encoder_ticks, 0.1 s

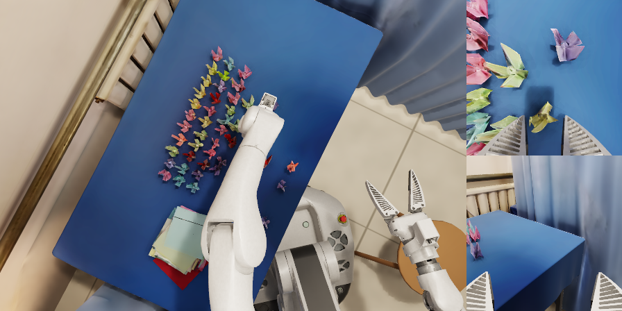R joints -129 3 8 -164 4 -18 7, 336 -249 210, 93 2 -38, 3 -100 0, 119. L joints -56 4 145 -60 -134 51 0, 582 90 66, 11 -3 -99, -58 -82 -4, 42. Camera 444 184 1269, 5 0 -100, -21 -98 -1
583,2083,2137,177,2098,1847,2126,119,1411,2093,3697,1361,521,2631,2043,42

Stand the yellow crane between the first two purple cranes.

583,2083,2137,177,2098,1847,2126,119,1418,2090,3699,1366,526,2627,2042,43
